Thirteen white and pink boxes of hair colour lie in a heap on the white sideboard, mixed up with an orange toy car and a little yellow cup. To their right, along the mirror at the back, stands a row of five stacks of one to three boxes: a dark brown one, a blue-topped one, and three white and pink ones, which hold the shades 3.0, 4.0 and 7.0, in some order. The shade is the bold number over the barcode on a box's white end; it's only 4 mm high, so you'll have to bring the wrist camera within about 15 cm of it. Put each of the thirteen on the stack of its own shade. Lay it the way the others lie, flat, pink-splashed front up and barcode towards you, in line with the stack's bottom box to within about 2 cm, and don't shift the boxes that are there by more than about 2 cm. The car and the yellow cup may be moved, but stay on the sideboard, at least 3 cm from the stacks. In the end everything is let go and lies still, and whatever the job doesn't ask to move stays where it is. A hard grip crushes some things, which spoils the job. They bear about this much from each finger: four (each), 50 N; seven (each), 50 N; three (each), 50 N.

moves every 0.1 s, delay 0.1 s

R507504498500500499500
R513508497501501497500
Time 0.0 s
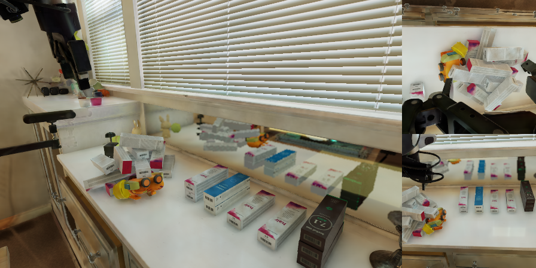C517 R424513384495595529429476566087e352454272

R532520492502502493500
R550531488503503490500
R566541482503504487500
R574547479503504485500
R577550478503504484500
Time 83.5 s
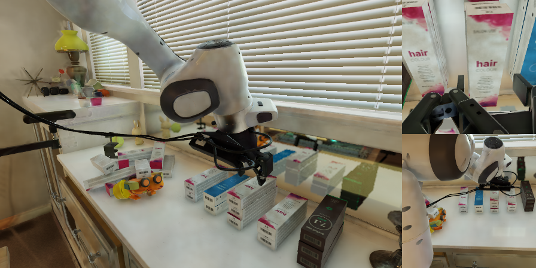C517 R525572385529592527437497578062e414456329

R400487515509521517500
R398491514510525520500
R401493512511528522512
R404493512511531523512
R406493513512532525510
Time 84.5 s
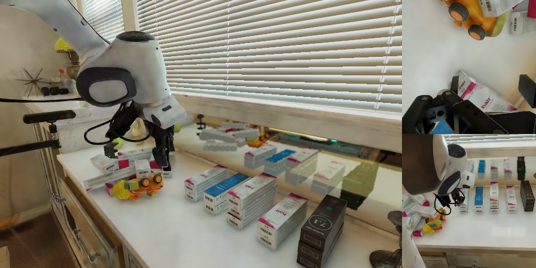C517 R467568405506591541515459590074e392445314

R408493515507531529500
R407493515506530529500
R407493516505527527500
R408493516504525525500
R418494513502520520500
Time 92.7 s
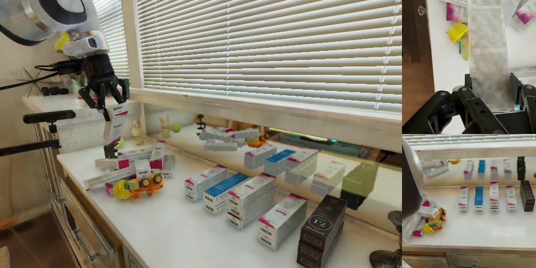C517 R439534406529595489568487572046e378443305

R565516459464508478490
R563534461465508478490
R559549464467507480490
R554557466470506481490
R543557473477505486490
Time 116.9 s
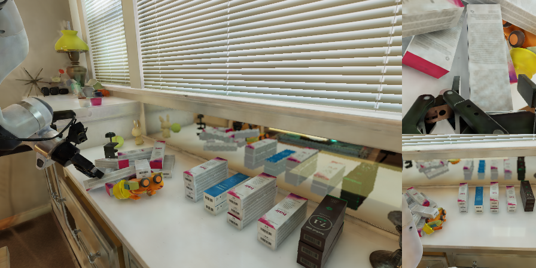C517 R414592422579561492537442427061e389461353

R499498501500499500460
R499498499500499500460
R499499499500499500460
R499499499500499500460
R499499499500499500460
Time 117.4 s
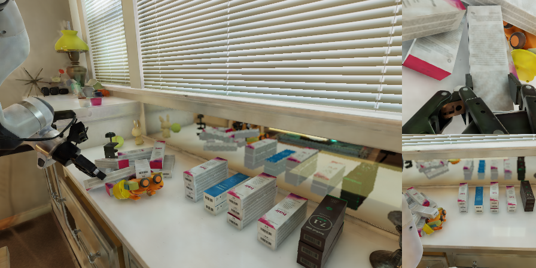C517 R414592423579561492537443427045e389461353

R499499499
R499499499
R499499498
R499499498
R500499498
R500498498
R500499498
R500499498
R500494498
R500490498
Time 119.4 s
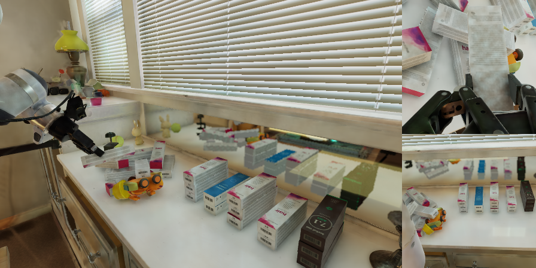C517 R415571422577563494538446425045e385451338

R499499496498502502490
R499498497499502502490
R500497498
R500496500
R500497501
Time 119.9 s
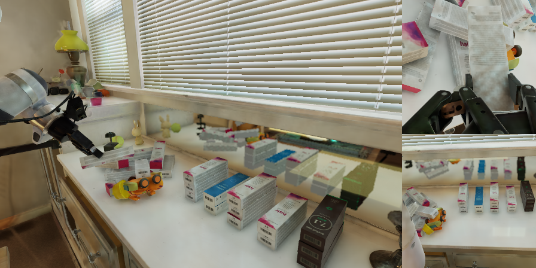C517 R415571421576564492538446425045e385451338

R500498501
hold
hold
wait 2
R504496499500502501490
R507491496501503503490
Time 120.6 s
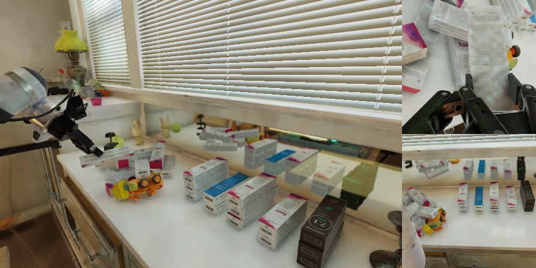C517 R415571421576564491538446425045e384450336

R517478490504508510490
R526465484508513515490
R534456479511518521490
R538451474514522525490
R536455471515524527490
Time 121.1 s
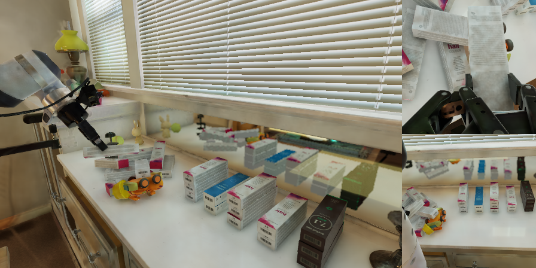C517 R421563418560578485534458416045e383447327

R533461471516525528490
R530469472516525529490
R528476473515526529490
R527482474515526530490
R527485476514526531490
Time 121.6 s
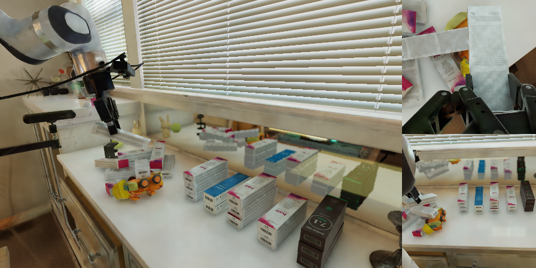C517 R436546408516598492510490401045e379443310

R528489477514526531490
R528491477512526532490
R528498476512526533490
R528504477511526534490
R529516480511525535490
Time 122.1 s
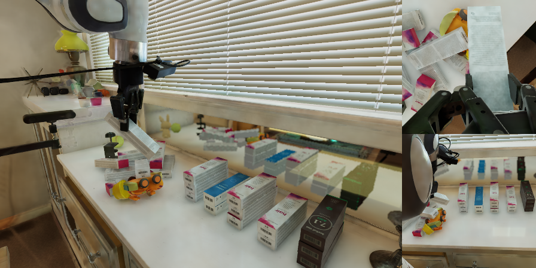C517 R447542400482597513478509403045e382443306

R529526482511525536490
R530536484511524536490
R531543484512524536490
R532550484511522534490
R534555483511521533490
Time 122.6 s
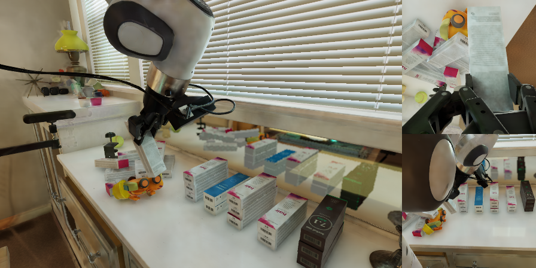C517 R460550391455578544442511419045e395445310

R527557487507514526490
R520557492504508519490
R508548499501503513490
R500538505500499509490
R495525506499498507490
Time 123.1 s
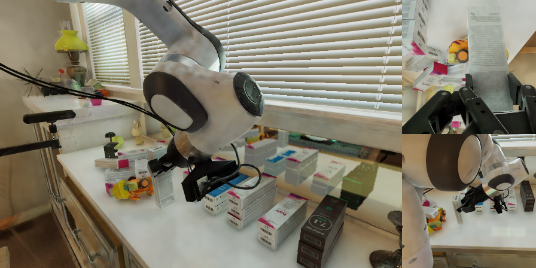C517 R470570385448561560426503433045e413452318

R495517505499497505490
R494510504499498504490
R494507503499498504490
R493506503499498504490
R493506503499498504490
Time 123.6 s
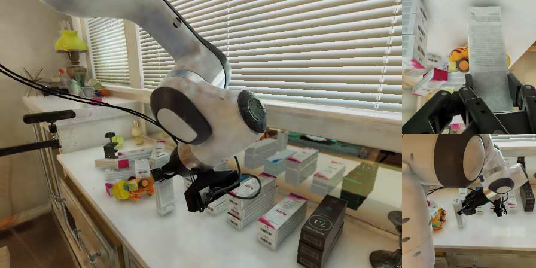C517 R470573386448560560426503433045e417454321

R493506503499498504490
R493507502499498505490
R493506502499498504540
R495505501499499504540
R498502501499499502540
R500500500499500501535
R500499500499500501526
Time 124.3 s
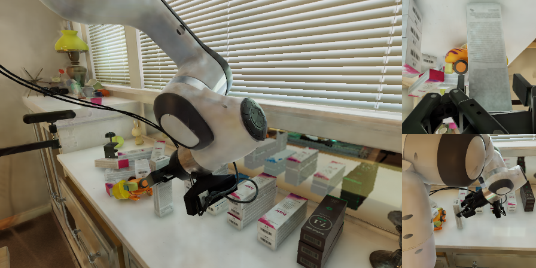C517 R468575387444558559427501431071e419456322

R500499499499500500516
R499500499499500500507
hold
R499501498
R499501498
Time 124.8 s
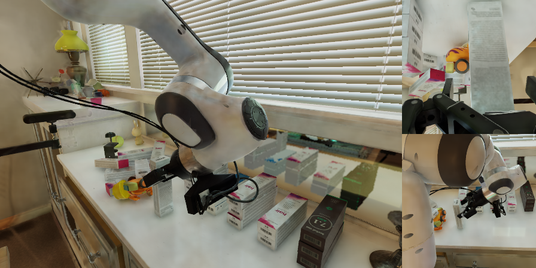C517 R469574387444558559427500431087e419456322

R499501498
R499501498
R499501498
R499501498
R499500498
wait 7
R499498499497501497500
R499496499495501495500
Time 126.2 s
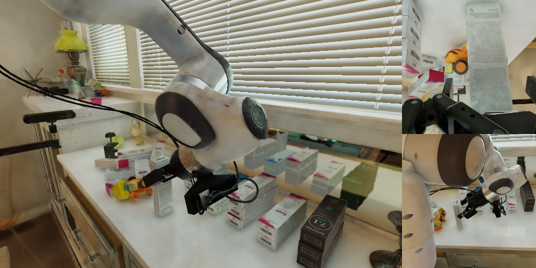C517 R468574386444559558428500431087e418455322

R497491498487500487500
R495487497481500481500
R493487498475500475500
R492489499472501471500
R492494500471501470500
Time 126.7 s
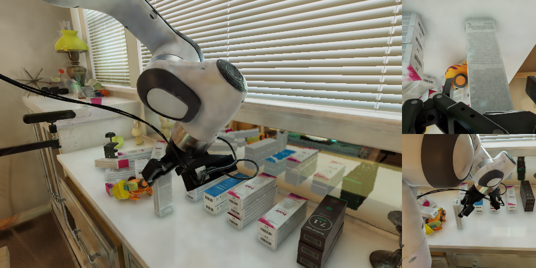C517 R470574385460583538428498431087e407450319

R493500500472501470500
R496503500473501471500
R499505500475501473500
R501505501476501474500
R503504502476501475500
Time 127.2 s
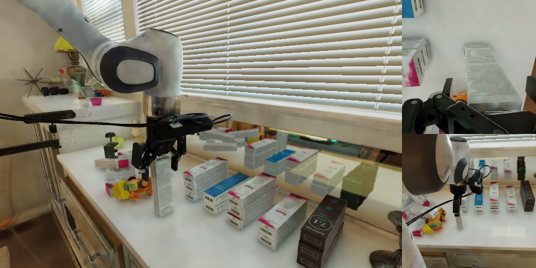C517 R469573385496600502428498431087e395446317

R505505503475501474500
R505505504474501473500
R505509503471502473500
R506510504469503472500
R508511505468503471500
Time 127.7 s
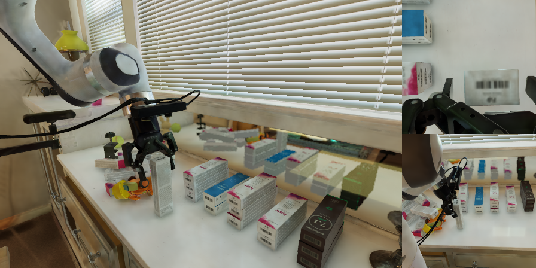C517 R468573384532589468428501430087e394448324

R509513507467503470500
R508514507470502473500
R506514506473502476500
R506512505480502482500
R505510504485503487500
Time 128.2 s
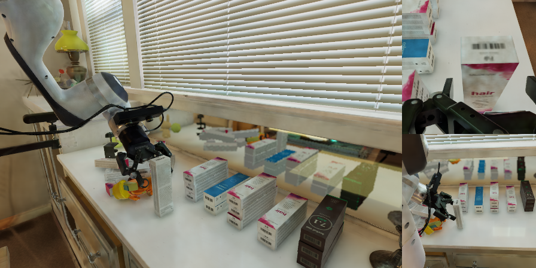C517 R468576384557558442428501430087e397455340

R505506503491503493500
R505503503494502496500
R505501502496502498500
R503501501497502499500
R502502501
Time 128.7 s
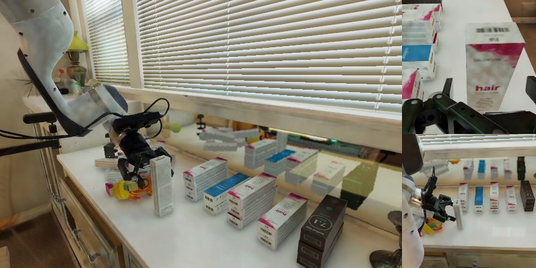C517 R469577385560550438428501431087e399459347

R502503501
R501504501
R500504501
R499503501
hold
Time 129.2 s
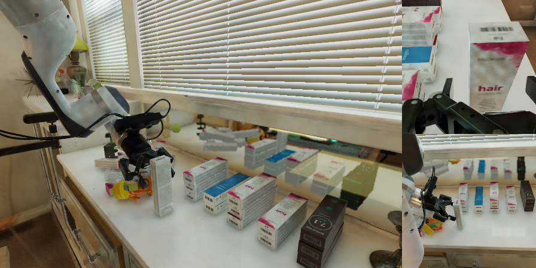C517 R470577385560548436427500432087e399460349

hold
hold
R500499498
R499499498
R499499498
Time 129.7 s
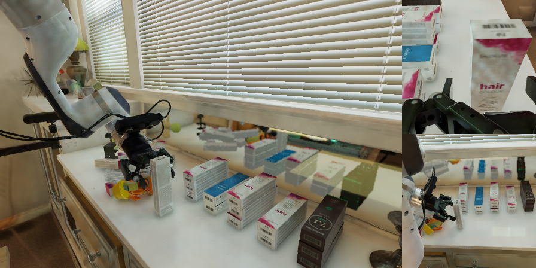C517 R470577385560548436427500432087e400461349

R498499499
R498499499
R498499499
R499499499
R499499499
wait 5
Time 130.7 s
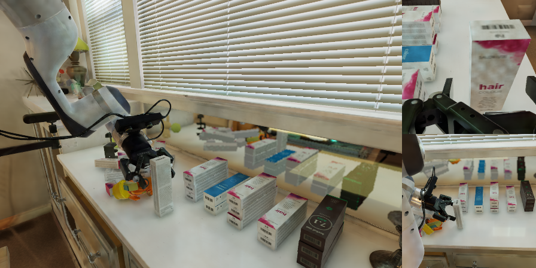C517 R470577385559549436426500432087e400461349

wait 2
R500500498500499500460
R500500499500499500460
R500500500500499500460
R501500501501499500460
R501500501501499500460
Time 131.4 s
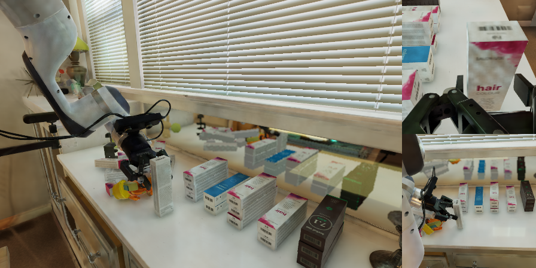C517 R469577385559549436427500432054e400460349

R501501501501500500460
R501501501500500500460
R501501501500500500460
R501496501500500500460
R501491501
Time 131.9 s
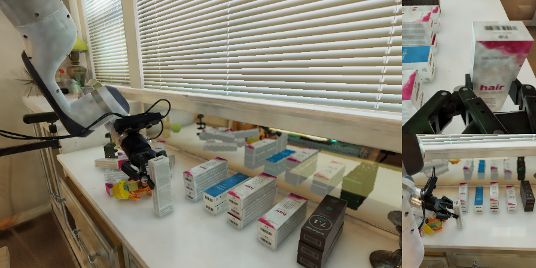C517 R469577385559549436427500432045e399459347

R502477501
R503464500501500500490
R510447499509507499490
R516435495517514499490
R525434493526521500490
R532438493531524500490
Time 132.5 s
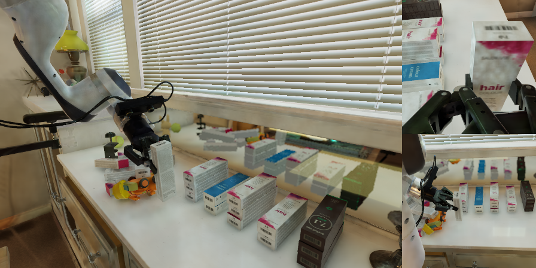C517 R473561385554557439421510440045e397454339

R537451496535525500490
R538462497536526500490
R538473499536527499490
R538480501536528499490
R539487503536528499490
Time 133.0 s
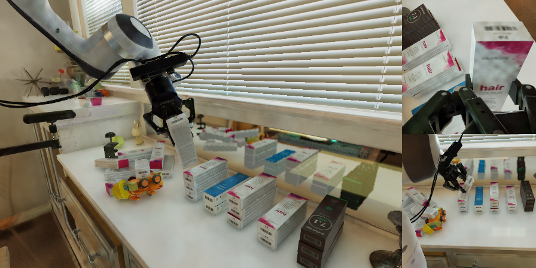C517 R488545383537583457407529477045e396447323

R540492503536529499490
R542499503536529499490
R542504503535529499490
R541513502535529499490
R540520501535528500490
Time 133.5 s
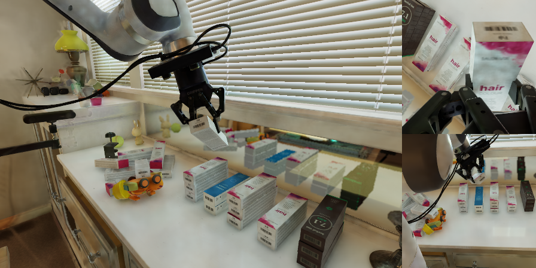C517 R505543383529595490408530524045e398447317

R539529501535528500490
R540535501534528501490
R540540502531525501490
R540543502528522501490
R538545503522518501490
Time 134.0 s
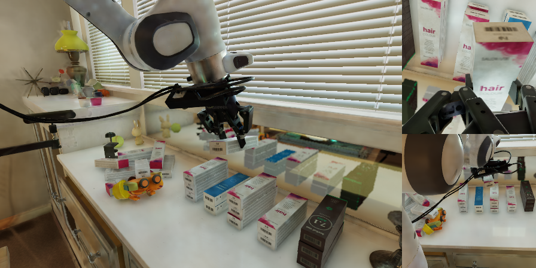C517 R519553381532592524423510564045e403448317

R536546505518515501490
R528540509511509501490
R521533511506504501490
R515521513503501501490
R511512514
